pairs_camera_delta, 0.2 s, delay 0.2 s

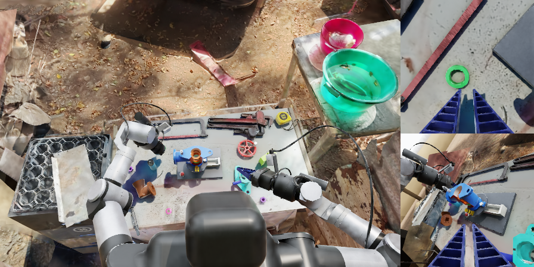R 160 142 1045, -78 -32 54, 60 -11 80, 12. L -194 74 1249, 20 26 95, 70 64 -32, 20. Camera 1204, -2 -44 -90

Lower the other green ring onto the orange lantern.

R: position x=+0 y=+0 z=+0 rotation rx=+0.0 ry=-0.1 rz=+0.1 grip=-1 | L: position x=+3 y=+4 z=+19 rotation rx=+0.1 ry=+0.0 rz=+0.0 grip=-1
